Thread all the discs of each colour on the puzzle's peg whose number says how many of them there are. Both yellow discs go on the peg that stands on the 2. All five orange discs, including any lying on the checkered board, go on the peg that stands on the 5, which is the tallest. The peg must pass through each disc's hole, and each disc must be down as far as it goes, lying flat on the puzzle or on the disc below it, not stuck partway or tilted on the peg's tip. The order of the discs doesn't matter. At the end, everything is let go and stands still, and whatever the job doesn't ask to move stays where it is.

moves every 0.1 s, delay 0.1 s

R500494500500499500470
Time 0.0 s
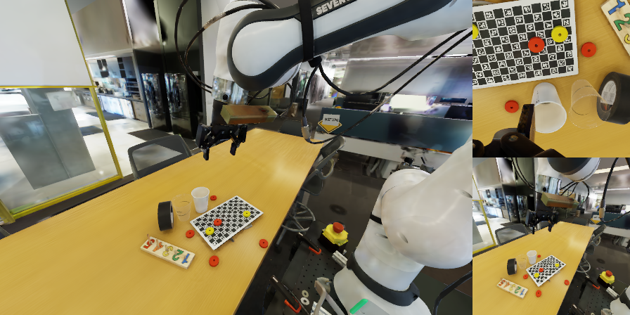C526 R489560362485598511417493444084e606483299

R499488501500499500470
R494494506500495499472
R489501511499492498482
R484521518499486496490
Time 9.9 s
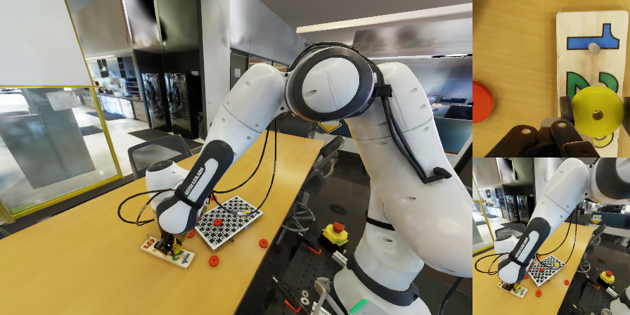C526 R448648350499600500464500407036e538508334

hold
hold
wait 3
R501501501
hold
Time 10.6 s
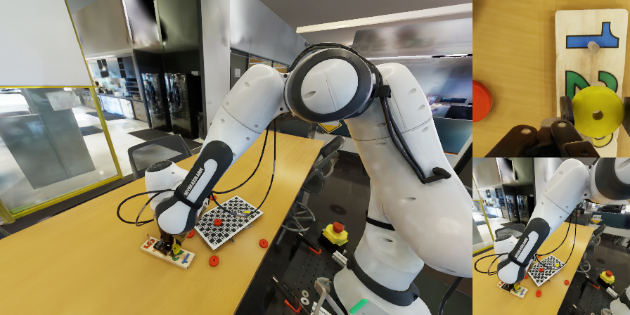C526 R448649350500600500464500407036e538509334

R501502500
R501503500
R500503500
R500503500
R499503500
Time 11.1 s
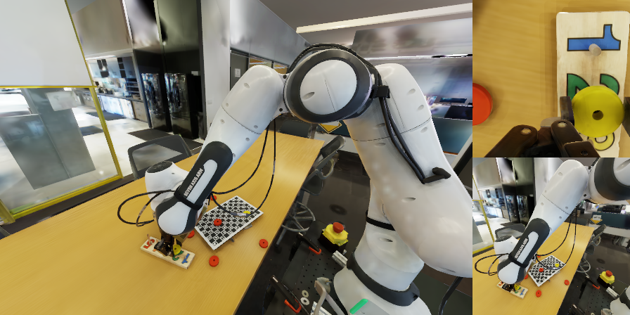C526 R448649350500600500464500407036e538509334

R500504500
R500505500
R499505500
R499506501
R498508501
R498507501
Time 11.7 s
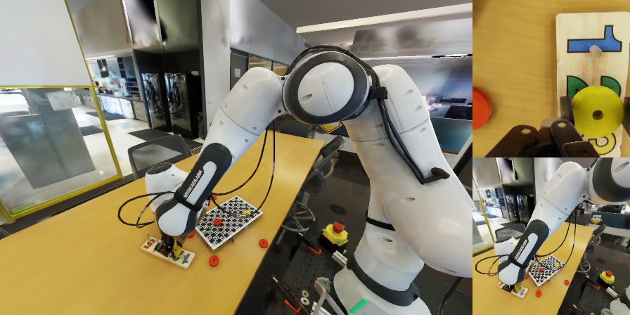C526 R448650350501600499464500407036e537509334

R497509501
R497510501
R497510500
R497507501
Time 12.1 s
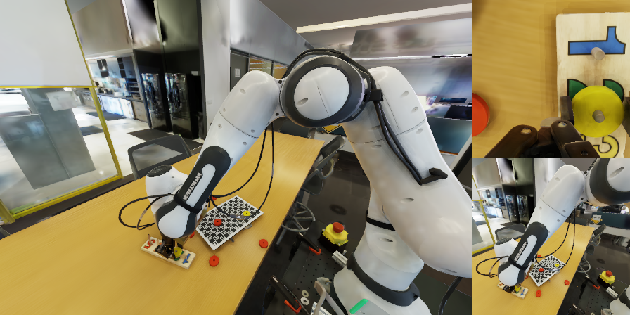C526 R449653350502600499464500407036e536511335

R496504501
R496502501
R496501501
R496500501
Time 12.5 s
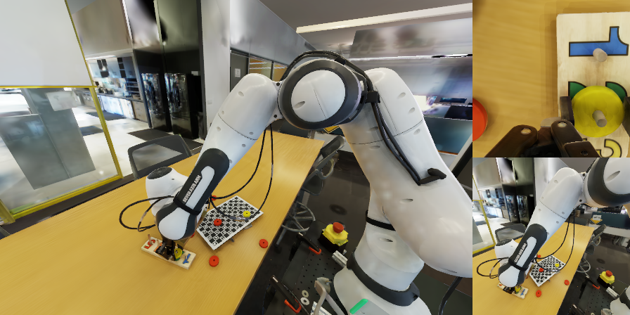C526 R449654350502600499464500407036e535512335

R498501501
hold
hold
hold
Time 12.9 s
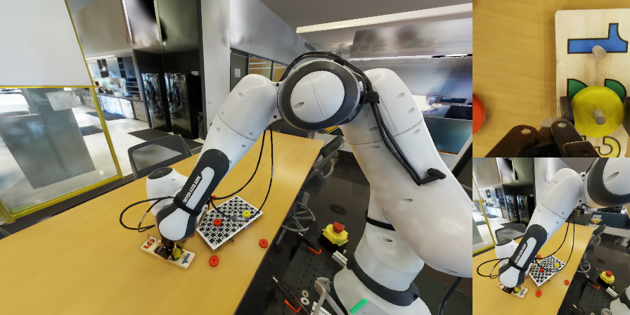C526 R448654350500600499464499407036e535512335

hold
R502500500
R502500500
R502500500
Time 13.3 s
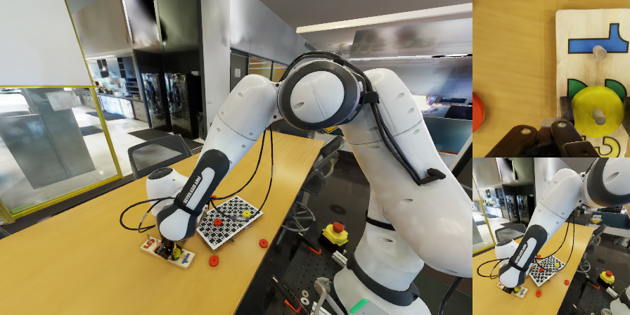C526 R447654350500600500464500407036e535512335

R502500500
R502500500
R502500500500500500518
R502499500500500500518
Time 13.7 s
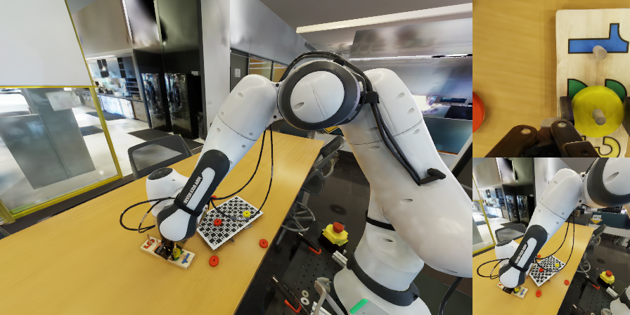C526 R447654350500600500464500407036e535512335

R502499500500500499518
R502498500500500499512
R500491500
R500484500
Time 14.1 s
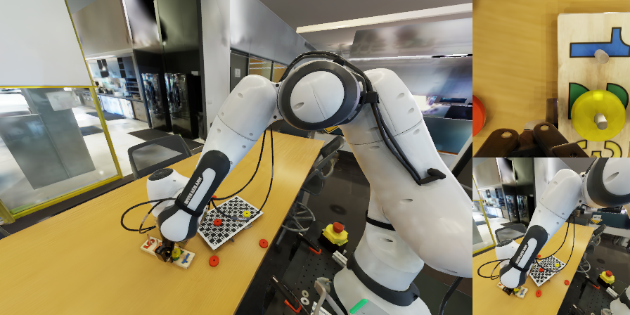C526 R448655350500600500464500407054e535512335

R503472502
R507462504
R523459514
R539460523
